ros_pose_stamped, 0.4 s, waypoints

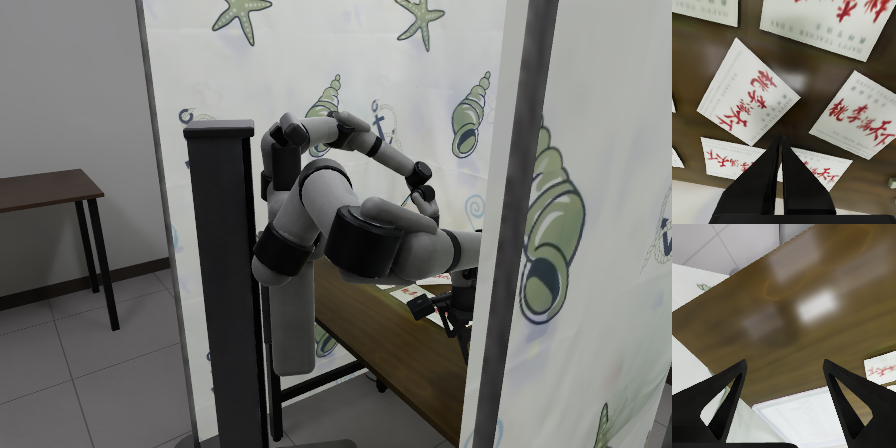R 342 -214 80, -2 -1 -100, 2 100 -1, 89. L 453 285 35, -3 -9 -100, -57 82 -6, 3. Base. Camera -22 -947 616, 15 93 -34, 99 -16 0
right_pose: {position: {x: 0.3420, y: -0.2144, z: 0.0796}, orientation: {x: -0.011, y: -1.000, z: 0.007, w: 0.008}}
right_gripper: {position: 0.0890}
left_pose: {position: {x: 0.4531, y: 0.2845, z: 0.0355}, orientation: {x: 0.295, y: -0.954, z: 0.038, w: 0.027}}
left_gripper: {position: 0.0028}
base: {forward: 0.0000, left: 0.0000, turn_left: 0.000}

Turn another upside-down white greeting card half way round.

right_pose: {position: {x: 0.3419, y: -0.2143, z: 0.0793}, orientation: {x: -0.011, y: -1.000, z: 0.008, w: 0.008}}
left_pose: {position: {x: 0.4407, y: 0.2829, z: 0.0412}, orientation: {x: 0.422, y: -0.905, z: 0.041, w: 0.022}}
left_gripper: {position: 0.0019}
base: {forward: -0.0001, left: 0.0000, turn_left: 0.000}
